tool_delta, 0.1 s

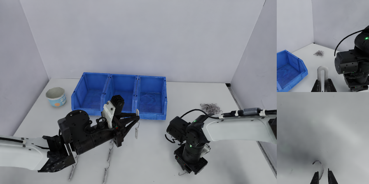R 193 680 346, 1 100 -2, 62 -2 -79, 15. L -6 442 394, 83 2 55, 55 0 -83, 12. Camera 706, 1 65 76, 100 -2 0

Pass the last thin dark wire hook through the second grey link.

R496499509501500499501 L500500500500500500496
